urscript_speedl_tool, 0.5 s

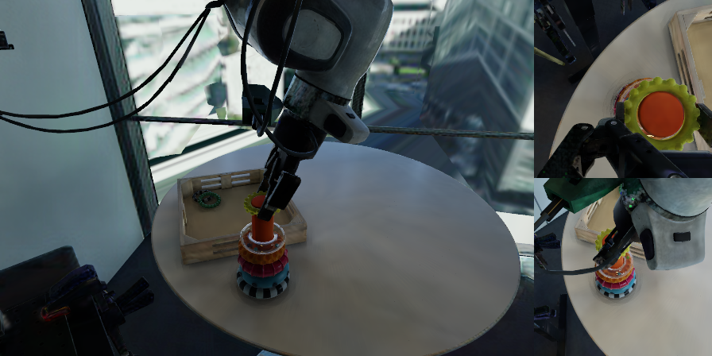R -11 299 454, -42 91 -1, -6 -1 100, 66. Camera 487, -1 48 88, 100 1 0

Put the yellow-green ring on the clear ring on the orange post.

speedl(in_tool([-0.017, -0.004, 0.042, 0.00, 0.00, -0.01]), a=5)
rq_move(182)
